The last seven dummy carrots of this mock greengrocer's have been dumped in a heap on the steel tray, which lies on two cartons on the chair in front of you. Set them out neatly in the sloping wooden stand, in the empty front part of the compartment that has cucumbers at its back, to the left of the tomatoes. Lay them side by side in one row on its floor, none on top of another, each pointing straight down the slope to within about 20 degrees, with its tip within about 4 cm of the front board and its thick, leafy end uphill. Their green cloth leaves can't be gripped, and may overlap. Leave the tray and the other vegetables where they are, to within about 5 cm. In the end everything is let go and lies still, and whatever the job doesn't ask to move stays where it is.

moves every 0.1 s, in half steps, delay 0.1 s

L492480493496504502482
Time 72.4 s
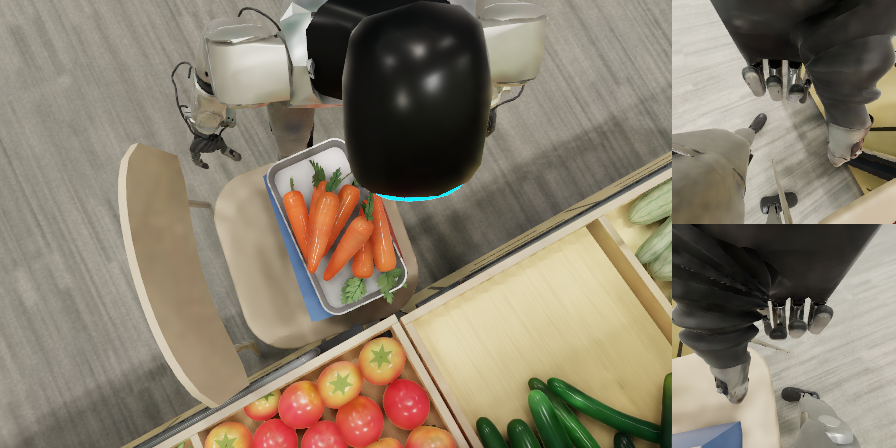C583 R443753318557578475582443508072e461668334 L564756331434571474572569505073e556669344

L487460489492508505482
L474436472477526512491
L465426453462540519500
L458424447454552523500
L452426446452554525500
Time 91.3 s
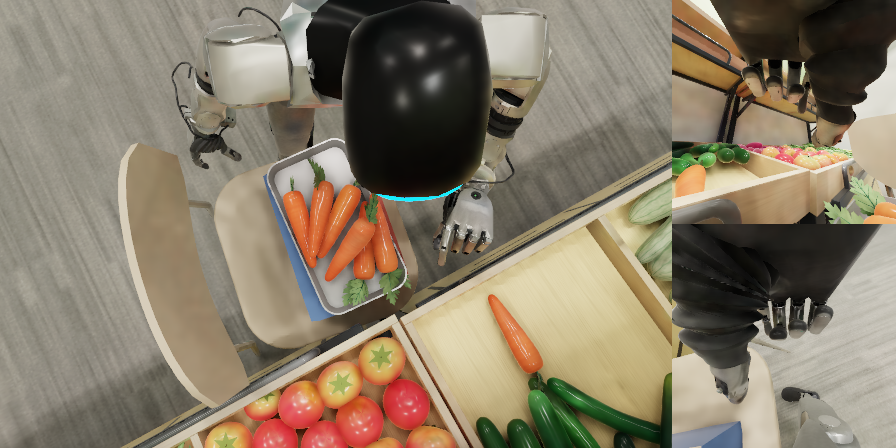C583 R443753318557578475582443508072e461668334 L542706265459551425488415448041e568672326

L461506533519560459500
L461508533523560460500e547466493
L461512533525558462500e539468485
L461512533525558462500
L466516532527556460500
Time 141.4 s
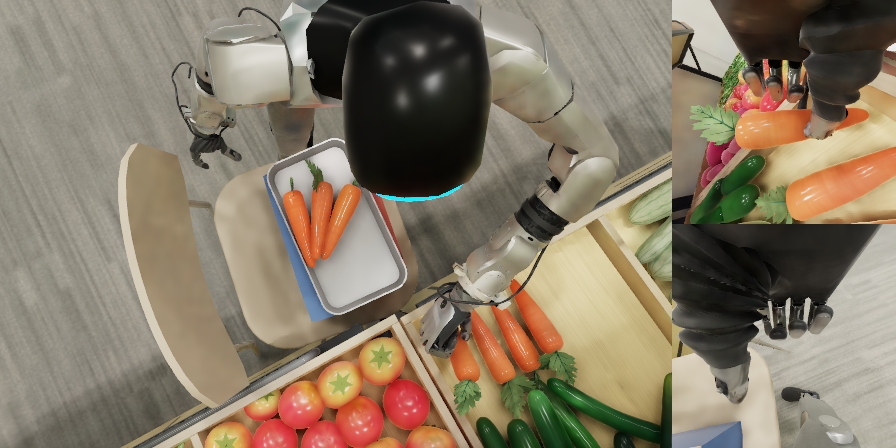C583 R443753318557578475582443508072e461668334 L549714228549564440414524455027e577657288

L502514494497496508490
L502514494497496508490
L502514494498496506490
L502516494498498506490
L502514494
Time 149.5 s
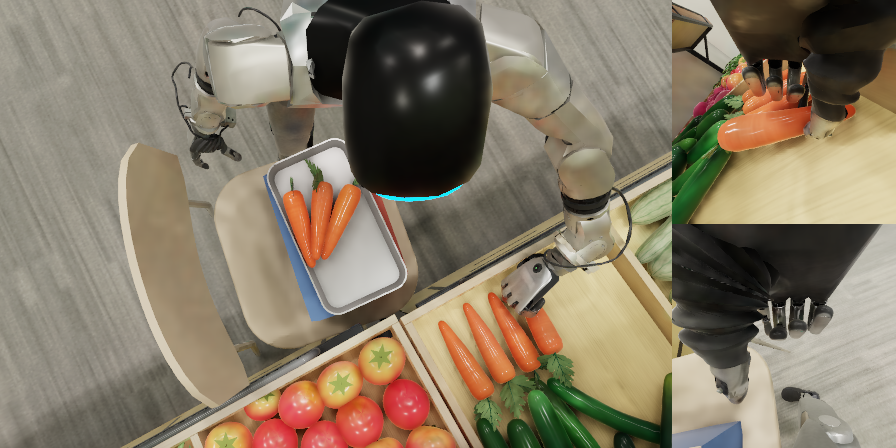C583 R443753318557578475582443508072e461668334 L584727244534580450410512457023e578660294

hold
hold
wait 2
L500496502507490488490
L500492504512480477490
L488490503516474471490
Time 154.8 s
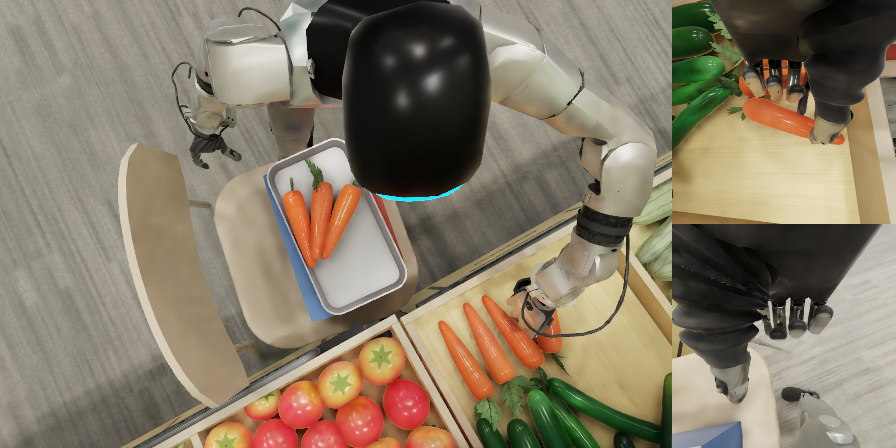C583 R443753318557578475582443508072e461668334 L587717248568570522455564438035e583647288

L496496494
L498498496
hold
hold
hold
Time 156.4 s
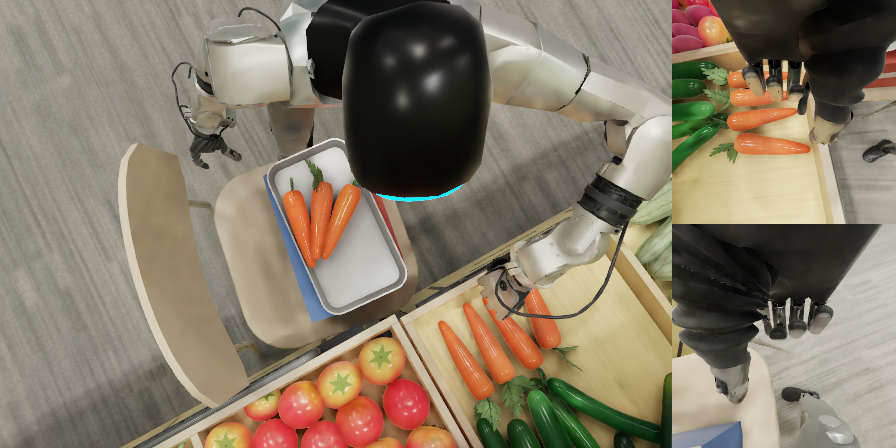C583 R443753318557578475582443508072e461668334 L570707256562577517440560447040e588641293

L375508561510528527512
L375510563512528527500
L377514565512528525500
L379516565514528525500
L381518565512528523500e461566491
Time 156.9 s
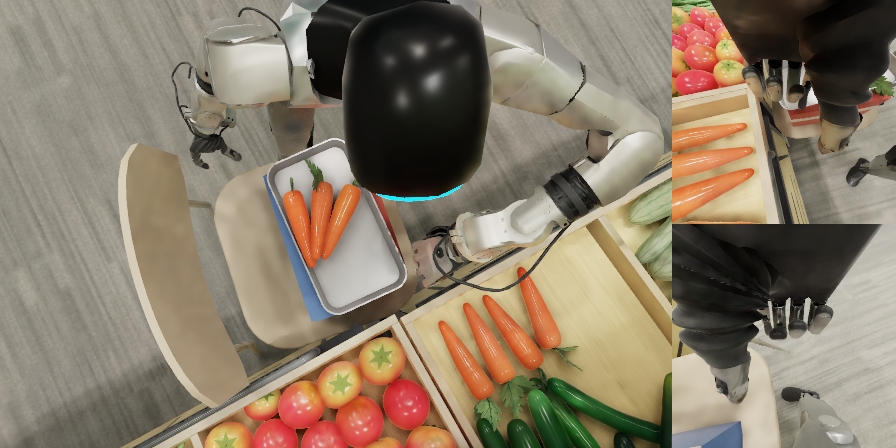C583 R443753318557578475582443508072e461668334 L543709268547587513420549465055e585648291

L385520564511528521500e452570495
L383520560508528523500
L386520554506528523500
L389528560509528521500
L389532564509528519500
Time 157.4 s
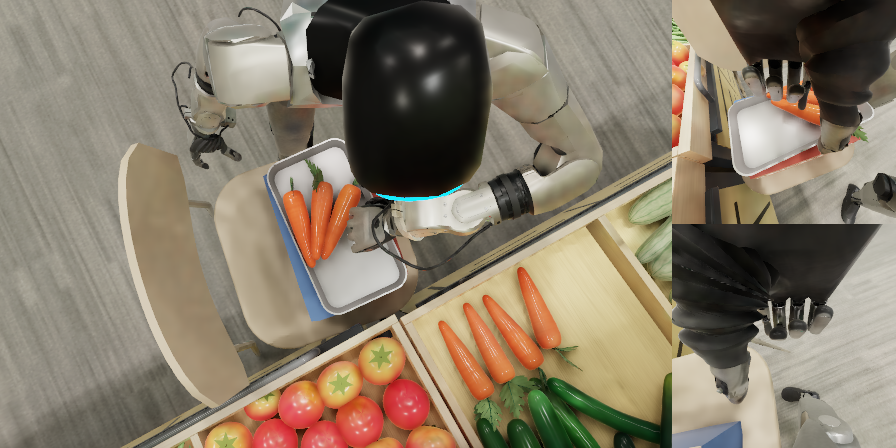C583 R443753318557578475582443508072e461668334 L516713280533594512407534486055e573661289

L389538564509526519500
L389542564509526519500
L414538554507520513500
L439534544504514506500
L468520528502508502500
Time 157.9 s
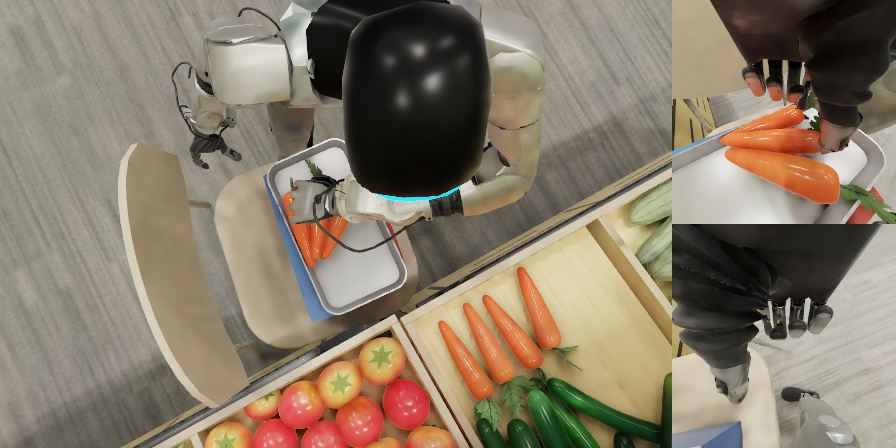C583 R443753318557578475582443508072e461668334 L493720291522597513402522502055e556670288

L482508521
L493500516
L493498516
L493496516
L493496516
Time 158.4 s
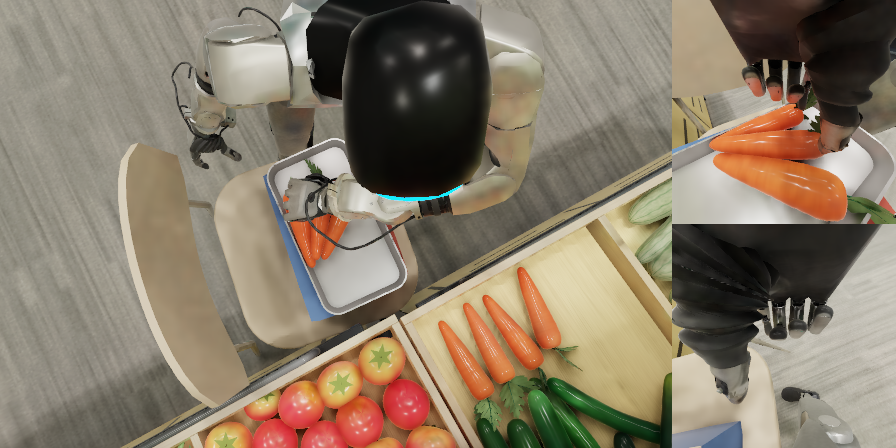C583 R443753318557578475582443508072e461668334 L491722292523596513403523503055e553671288

L493496514
L495498510
L498498506
hold
hold
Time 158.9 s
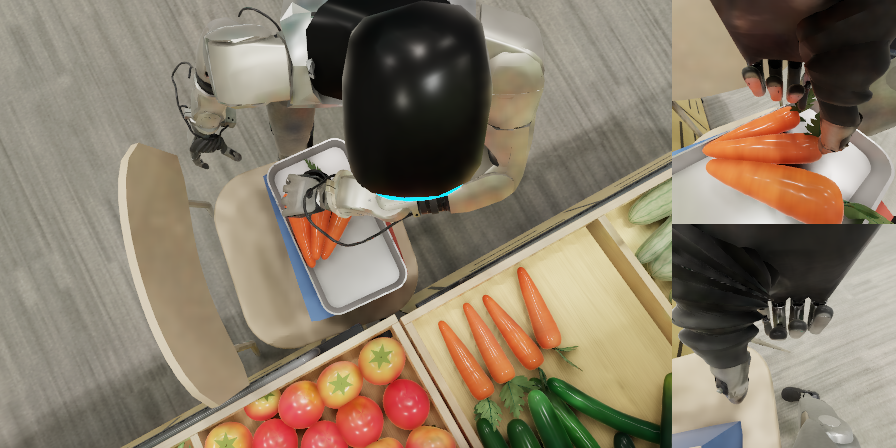C583 R443753318557578475582443508072e461668334 L490722294522597513403522505055e552671289

hold
hold
L498508502498500496496
L498516502495500492500
L500518500495500492500
L506522496495498492500
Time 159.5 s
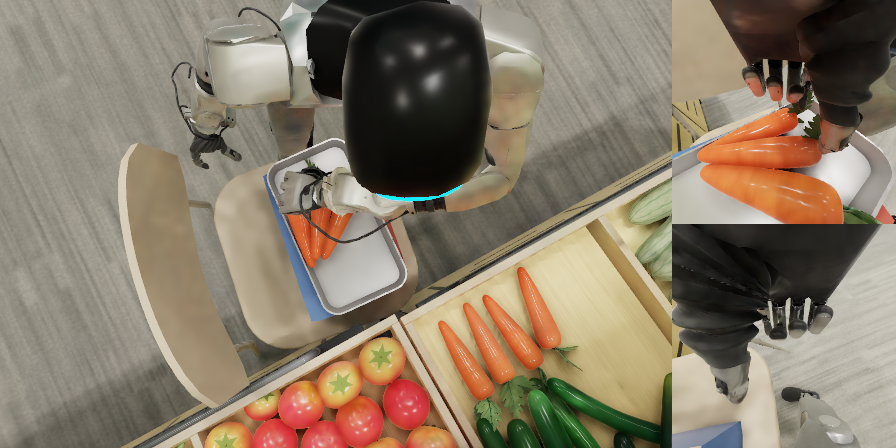C583 R443753318557578475582443508072e461668334 L489723295524596512403523506055e551671289

L506522498496500494500
L502518500
L504520500
L506522500498498496500
L506520500
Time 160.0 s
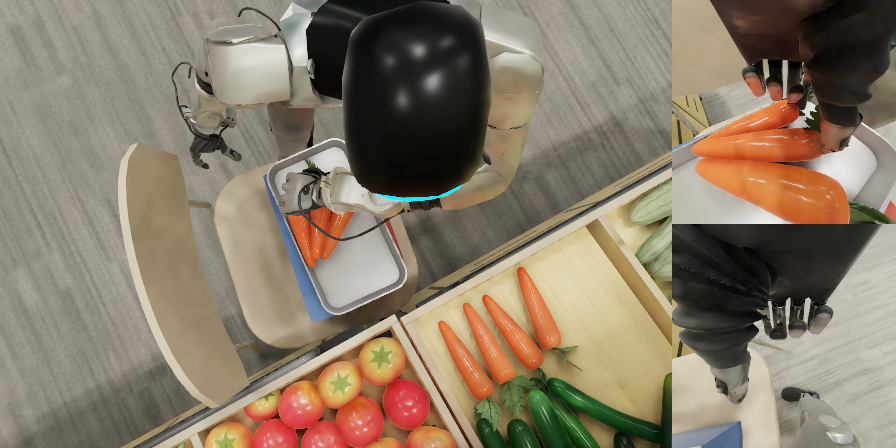C583 R443753318557578475582443508072e461668334 L490727295527596510404526505055e550672290

L504520498
L506522498
L506520498
L508520499
L508522499
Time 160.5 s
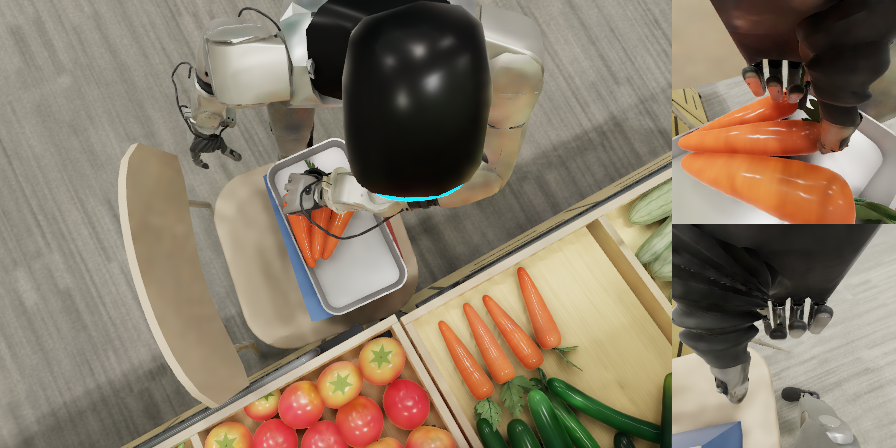C583 R443753318557578475582443508072e461668334 L491730295527596510404527505055e549672291

L506518500
L506516500
L506514500
L504512498498500498471
L504508498498500498471
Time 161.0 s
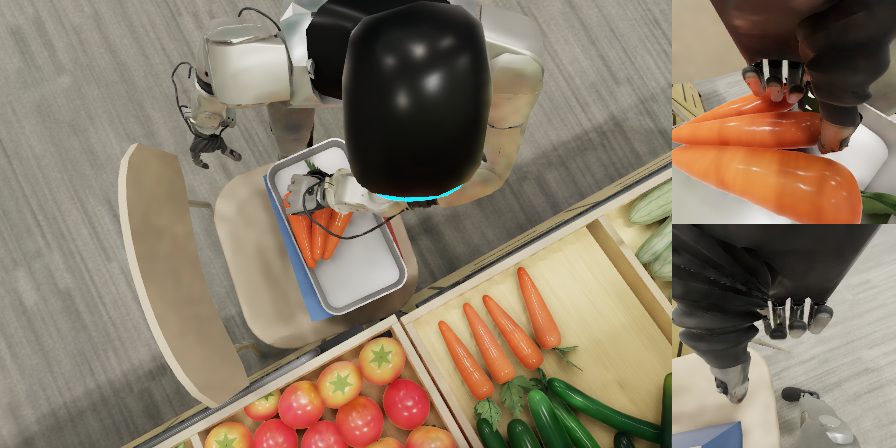C583 R443753318557578475582443508072e461668334 L492733296527596509404527505047e548673291

L502506496498498498487
L500504494498498500494
L500504494498498500494
L500504494498498500494
L500504494498498500504
L500504494
L500504494
L500504494
L500504494
L500504494
L500504494
L500504494
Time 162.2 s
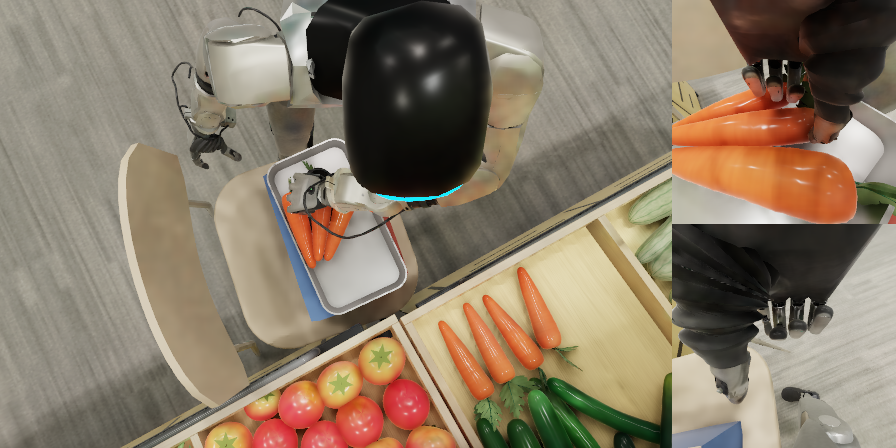C583 R443753318557578475582443508072e461668334 L492734296528596509404528506033e548673291

L496494494
L495484492
L491476491
L489470491
L492480495
L496488498
L500496498
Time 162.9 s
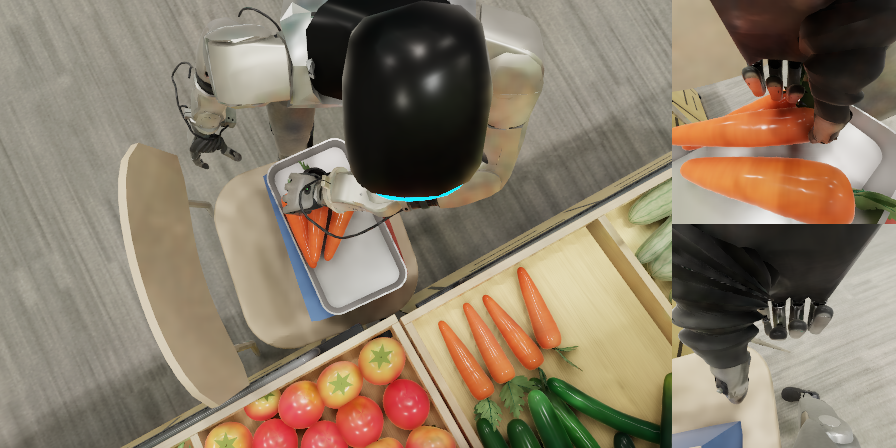C583 R443753318557578475582443508072e461668334 L491730295528596508404528506033e549672291

hold
hold
hold
L504482500
L508464501
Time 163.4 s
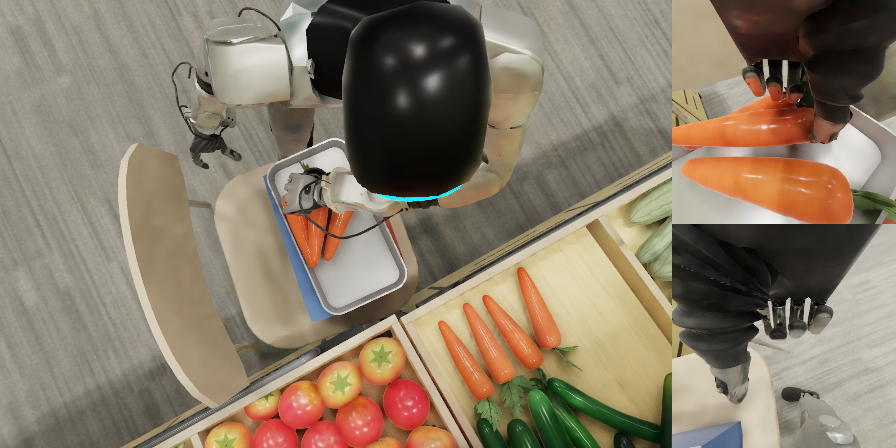C583 R443753318557578475582443508072e461668334 L491729295528596508404528505033e550672291

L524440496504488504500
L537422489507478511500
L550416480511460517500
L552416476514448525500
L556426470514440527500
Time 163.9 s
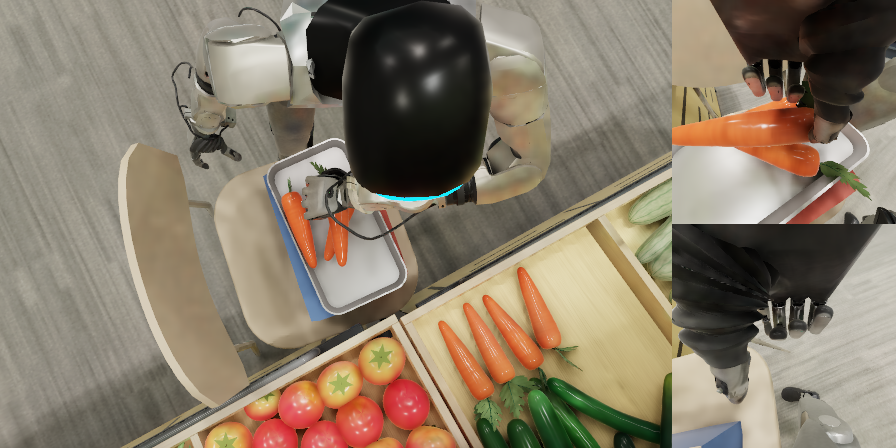C583 R443753318557578475582443508072e461668334 L500717293523596517404525490033e563670293

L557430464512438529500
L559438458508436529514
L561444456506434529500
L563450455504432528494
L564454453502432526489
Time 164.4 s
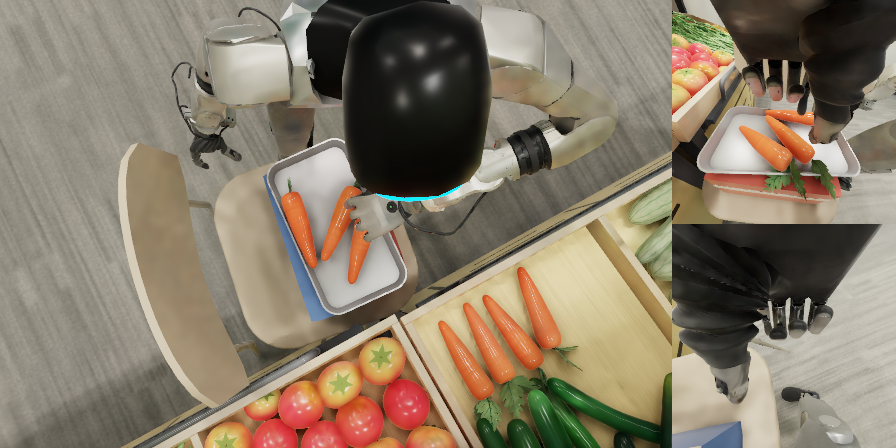C583 R443753318557578475582443508072e461668334 L515705286493595531416511447033e582661305

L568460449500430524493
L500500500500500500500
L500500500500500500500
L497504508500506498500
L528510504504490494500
